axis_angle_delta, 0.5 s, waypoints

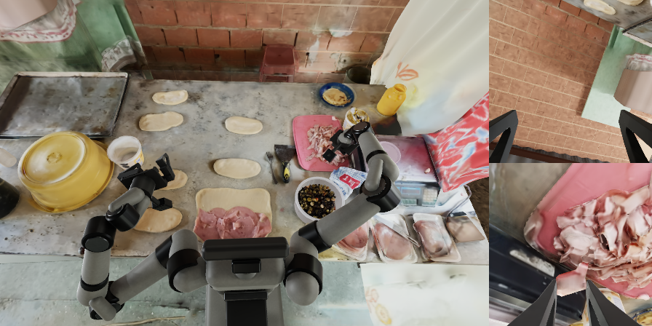R 499 -454 119, 15 -22 -96, 79 61 -1, 25. L 275 255 445, 94 -1 -34, -11 94 -33, 89. Camera -133 16 1102, 51 -3 -86, -5 -100 1

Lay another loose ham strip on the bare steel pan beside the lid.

right position: -5.5 -18.3 3.6; rotation: -0.86 -0.36 -0.36 9.9; gripper: 2.4
